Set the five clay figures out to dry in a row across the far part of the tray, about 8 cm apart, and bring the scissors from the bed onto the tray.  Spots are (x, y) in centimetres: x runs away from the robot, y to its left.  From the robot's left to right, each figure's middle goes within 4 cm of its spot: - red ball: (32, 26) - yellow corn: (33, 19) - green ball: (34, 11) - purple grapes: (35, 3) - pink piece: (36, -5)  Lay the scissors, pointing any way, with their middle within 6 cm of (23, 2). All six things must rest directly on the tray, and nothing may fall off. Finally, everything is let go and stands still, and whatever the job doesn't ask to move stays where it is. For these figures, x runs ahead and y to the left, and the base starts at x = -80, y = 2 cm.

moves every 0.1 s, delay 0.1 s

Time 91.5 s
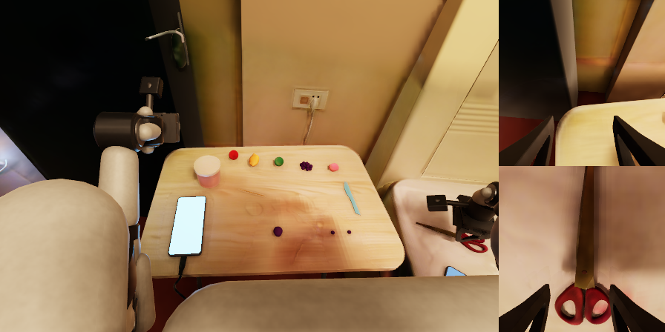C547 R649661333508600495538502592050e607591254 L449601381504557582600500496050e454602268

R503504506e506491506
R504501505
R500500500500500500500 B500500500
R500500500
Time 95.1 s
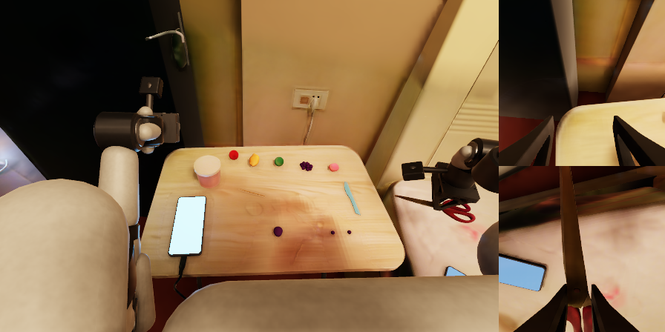C547 R615627338508600496532501595019e620574250 L449601381504557582600500496050e454602268

R468480508e510471518
R480484506500498498490e510470516
R481482510502497498490
R474486511502498499490
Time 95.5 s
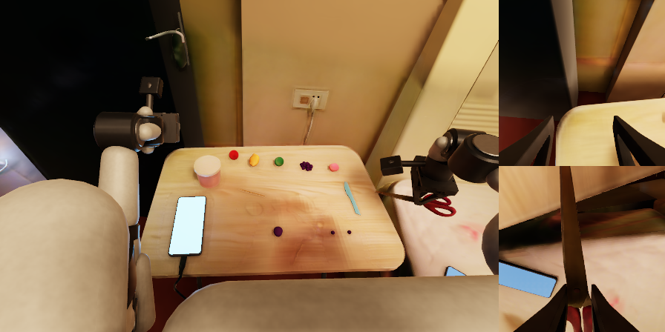C547 R605623339508600496531502595019e622565256 L449601381504557582600500496050e454602268

R465489509501497500490e499480523
R477485511503498499490e501478519
R480483514504498498490
R473487514503498498490
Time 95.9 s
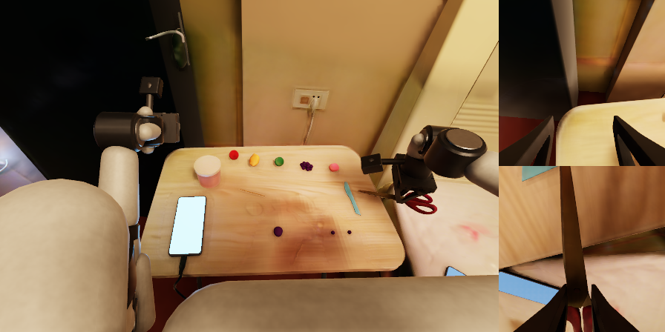C547 R594622341509600497528500596019e621561263 L449601381504557582600500496050e454602268

R461494510
R474493509e493489519
R478488514503498500490e493486520
R474488515504498499490
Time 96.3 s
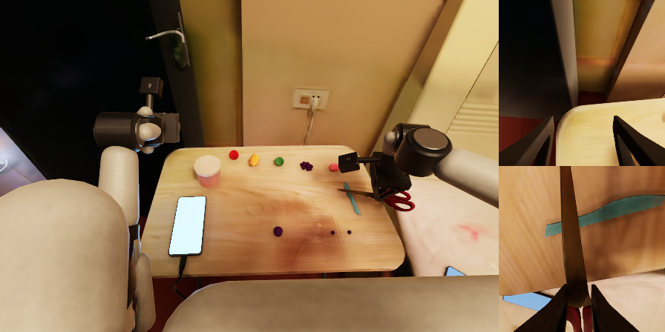C547 R581622341508600495525503597019e618561271 L449601381504557582600500496050e454602268

R464492513503497499490
R473493509
R475492511e488488521
R472493511502499499490e485486525
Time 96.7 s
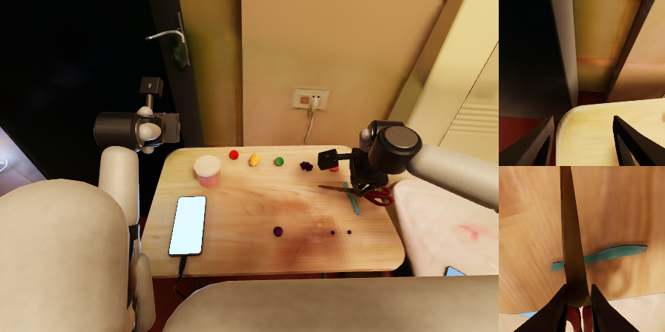C547 R570622343509600496524502597019e612560278 L449601381504557582600500496050e454602268

R462493512502497500490
R471490513503497501490
R473494511502498500490
R472500508501498499490e481490523
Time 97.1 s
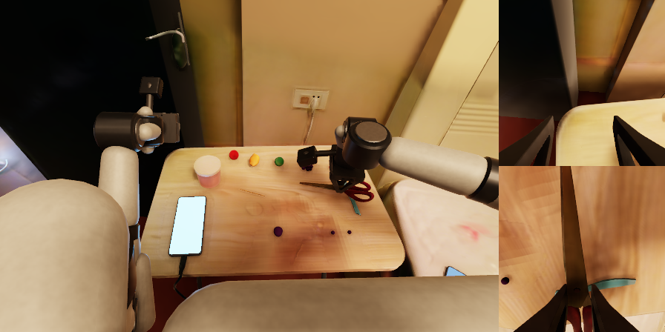C547 R558622346509600498521500598019e606558286 L449601381504557582600500496050e454602268

R464502508e477489525
R472495511503498500490
R483499512503499500490
R489507506
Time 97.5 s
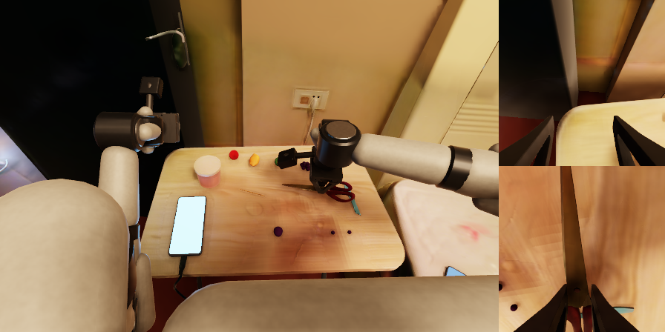C547 R546624347508600498518500598019e599557292 L449601381504557582600500496050e454602268

R493512503e492498507
R493511502e493496506
R493507501
R494499508
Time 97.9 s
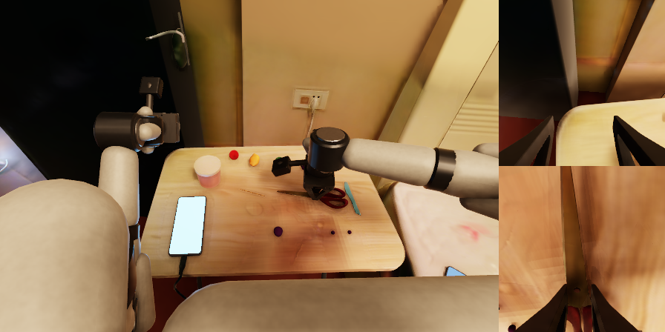C547 R545631346509600497518502598019e597558294 L449601381504557582600500496050e454602268

R495500506
R496502504
R496503503
R496502504e496496504
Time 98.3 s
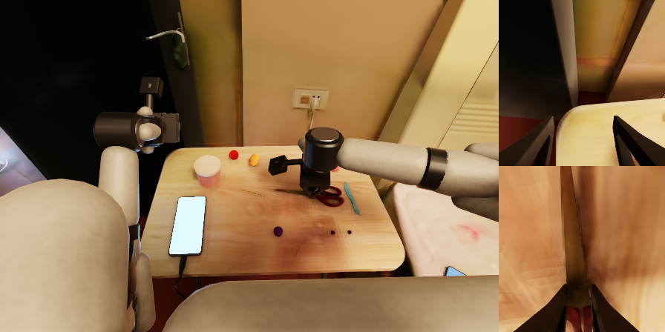C547 R543631348509600498518501598019e595559295 L449601381504557582600500496050e454602268

R498501503e498495503
hold
R500496503
R500496503
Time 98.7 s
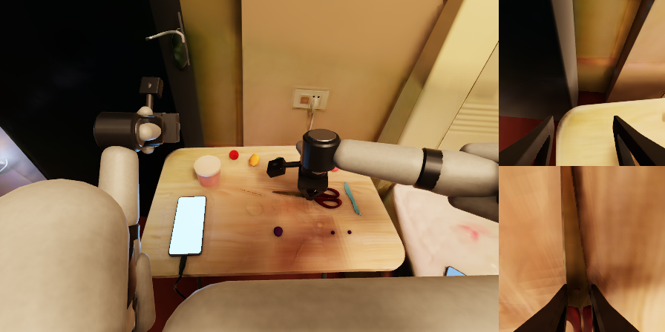C547 R543633348509600498519501598019e594559296 L449601381504557582600500496050e454602268

R500496503
R500497502
R500498501
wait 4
R500499500500499500524
R500499500500499500524
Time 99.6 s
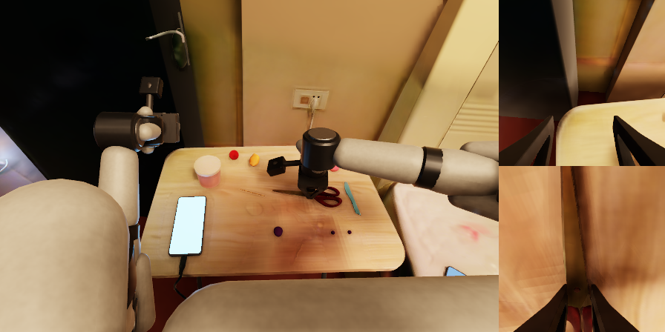C547 R543633348509600498518500598020e594559296 L449601381504557582600500496050e454602268

R500499500500500500522
R500499500500500500505
hold
hold
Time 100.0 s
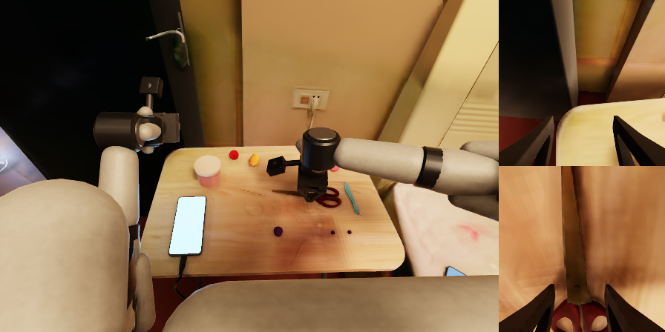C547 R542632348509600498518500598042e594557296 L449601381504557582600500496050e454602268

hold
R500487500
R500476500
R503462499
R508456497
R521456494
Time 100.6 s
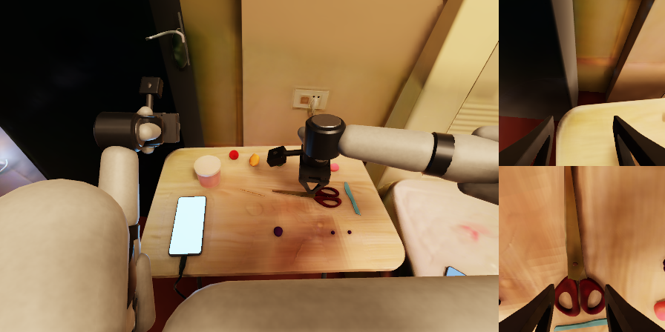C547 R543620348509600499517499599042e597550295 L449601381504557582600500496050e454602268

R532458492e524456483
R525477494e517470487
R512489502
R499498501
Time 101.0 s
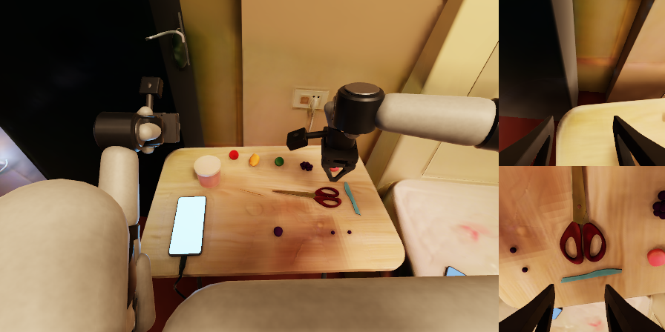C547 R552609347509600499519500598042e603539292 L450601381504557582600500495050e454602268

R498501499
R499501499
R499501499
hold
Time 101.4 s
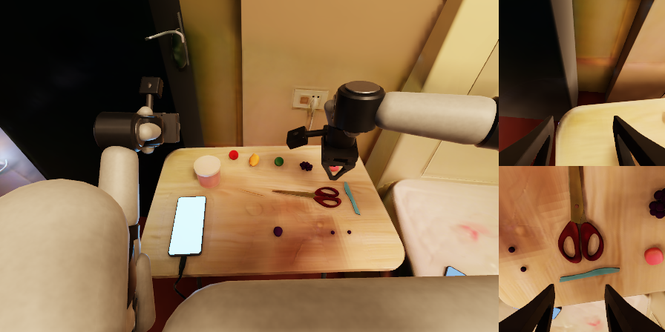C547 R552609347509600499519500598042e603539292 L449601381504557582600500496050e454602268

hold
hold
hold
hold
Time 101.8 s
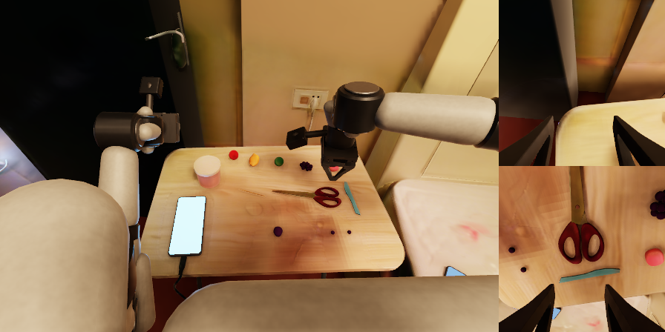C547 R552609347509600499518500598042e603539292 L449601381504557582600500496050e454602268

hold
hold
hold
hold
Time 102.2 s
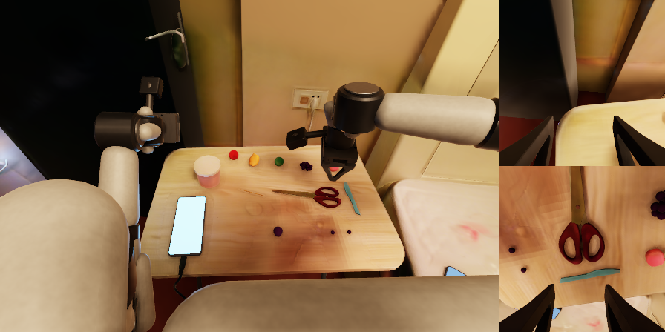C547 R552609347509600498518500598042e603539292 L449601381504557582600500496050e454602268

done
